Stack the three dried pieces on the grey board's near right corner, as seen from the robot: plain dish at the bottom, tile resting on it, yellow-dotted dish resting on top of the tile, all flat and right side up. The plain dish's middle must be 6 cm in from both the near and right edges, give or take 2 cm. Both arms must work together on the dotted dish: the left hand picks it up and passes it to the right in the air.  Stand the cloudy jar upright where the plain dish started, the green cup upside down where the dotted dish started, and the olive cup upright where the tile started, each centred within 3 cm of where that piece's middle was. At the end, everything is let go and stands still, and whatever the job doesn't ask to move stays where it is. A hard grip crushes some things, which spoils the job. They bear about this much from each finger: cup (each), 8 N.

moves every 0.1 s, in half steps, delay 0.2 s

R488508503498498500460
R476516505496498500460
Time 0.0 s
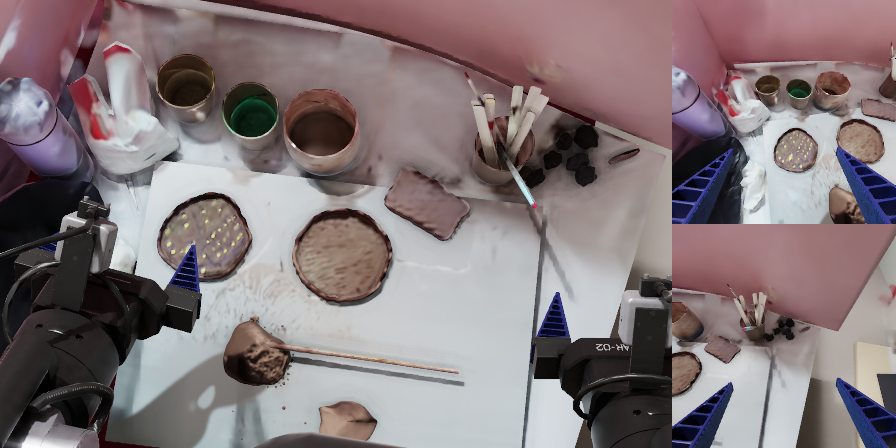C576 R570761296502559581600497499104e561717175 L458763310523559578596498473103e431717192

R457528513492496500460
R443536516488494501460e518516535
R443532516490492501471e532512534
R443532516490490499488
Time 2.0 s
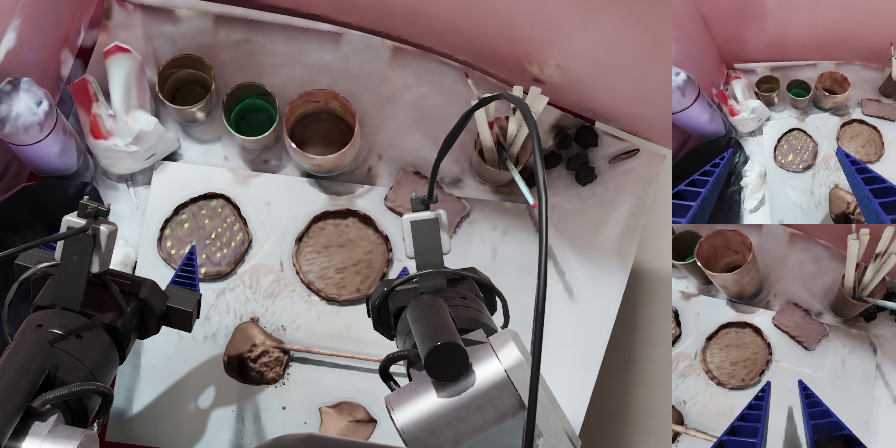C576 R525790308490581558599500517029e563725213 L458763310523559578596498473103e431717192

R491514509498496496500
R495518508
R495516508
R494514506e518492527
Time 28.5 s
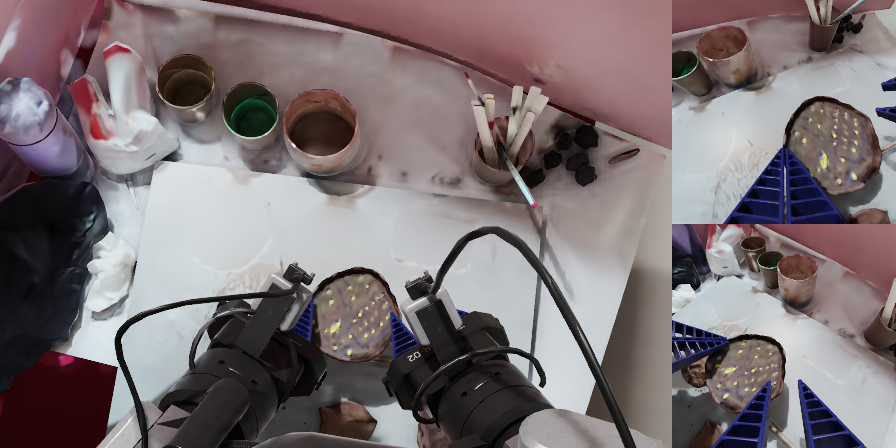C576 R521784297460565565585500552029e602704228 L498790299541565565585500447004e432723205

R497516510
R495512508
R495510508
R495510508
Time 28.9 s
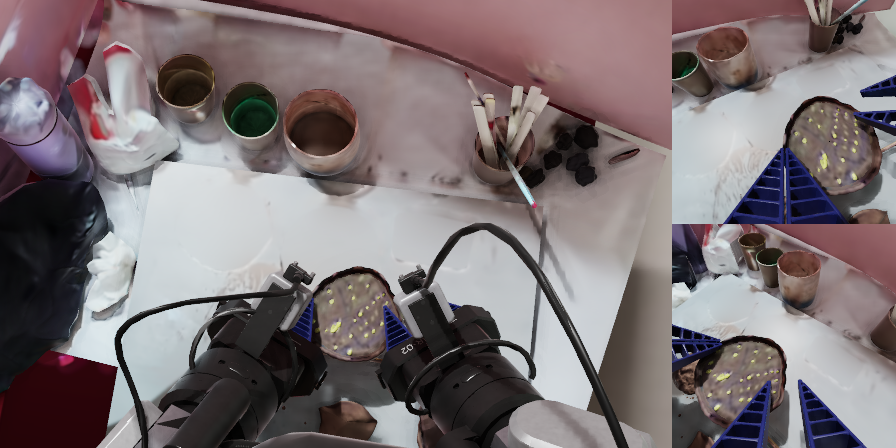C576 R520788299460564565585500552029e599706229 L498790299541565565585500447004e432723205

R495508510
R497506508
R496502506
R498500504
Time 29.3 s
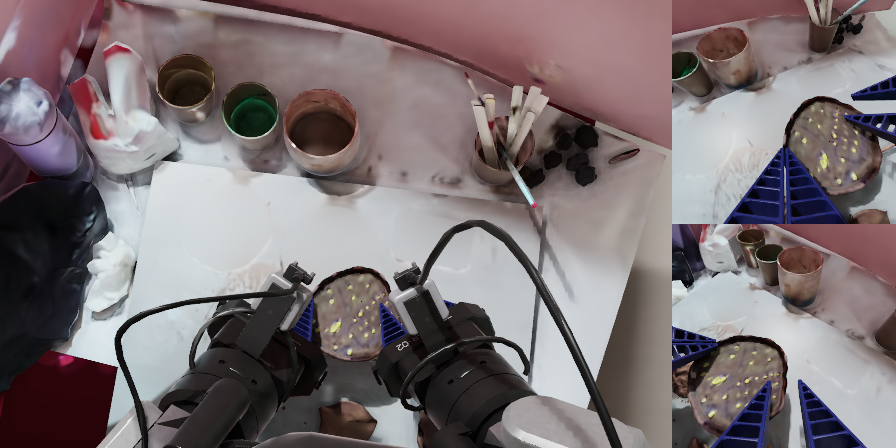C576 R519790300460564565585500552029e597708229 L498790299541565565585500447004e432723205

hold
hold
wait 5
R500500500500502502472
R500500500500502502472
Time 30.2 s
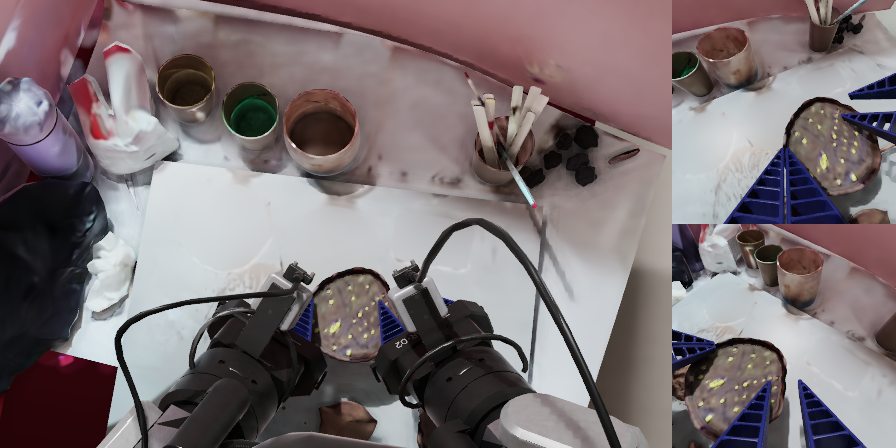C576 R519790300460564566585500552029e597708229 L498790299541565565585500447004e432723205

R500502498500500500486
hold
hold
hold
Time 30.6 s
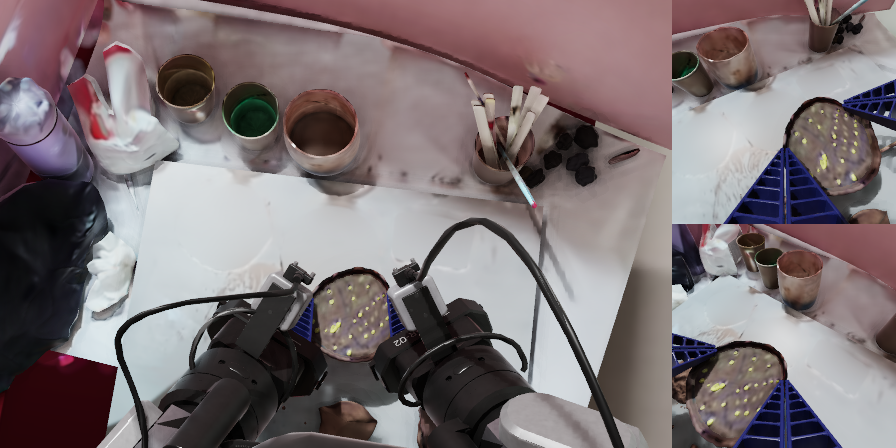C576 R518790301459563566585501552004e596708229 L498790299541565565585500447004e432723205

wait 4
L500500500500500500540
L500500500500500500540
L500500500500500500540
R496496500 L500500500500500500540e481500513
R496496500 L496490500500500500540e473498514
R496496500 L494478500500502500540
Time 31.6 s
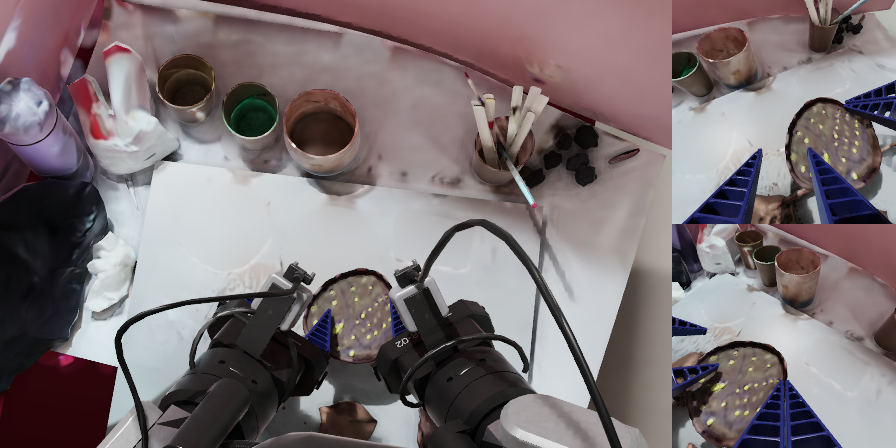C576 R519791301460563566586500552004e596708229 L498790299541565565585500447054e431723206

L493462508500502500525
L491454517498504500510
R508500494 L509466542496510502500
R515502485 L522486563496516506500
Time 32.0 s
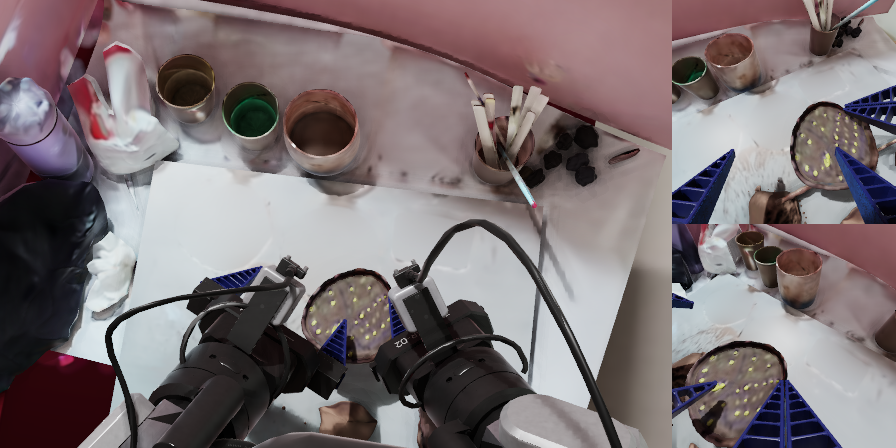C576 R519790301460563566586501552004e597708229 L496785300541565563584500445102e426722209

R515504485 L520494559498514506500
R524504474498500504497 L512502557495514508500
R540504461 L512506563493516508500
R546510459 L510500569497514508500
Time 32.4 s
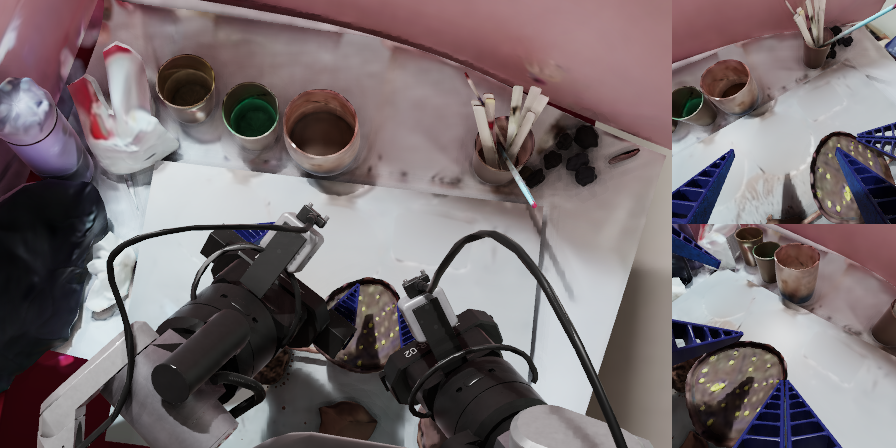C576 R522791298459563566585501552004e599707226 L501782310546569556577500437102e423723226

R541508457498502504497 L498504564495514508500
R547506455 L488506563493516510500
R553510451498500502497 L480506567495514510500
R549508453 L472506566495514508500
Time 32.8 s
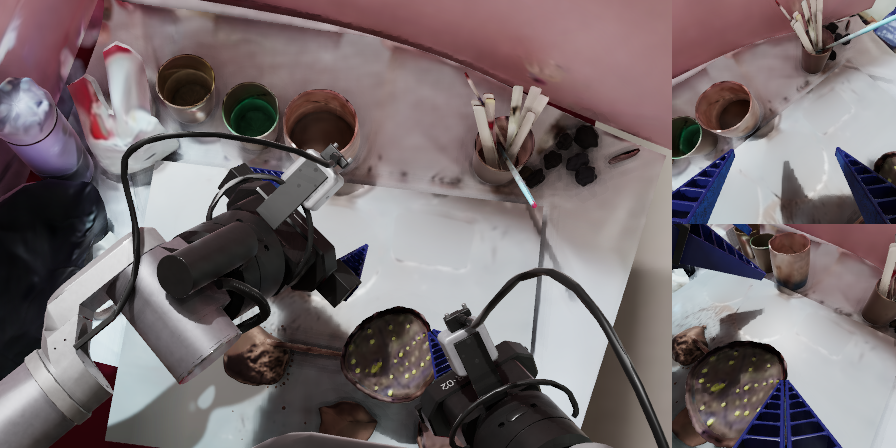C576 R531792289458563566585503552004e604704216 L503782322550573547568500427102e423720245

R553508453498502504497 L460506567495514508500
R549508453e503488424 L456506569495512510500
R534508474 L473504542497506508500
R527516480 L478510535496504506500
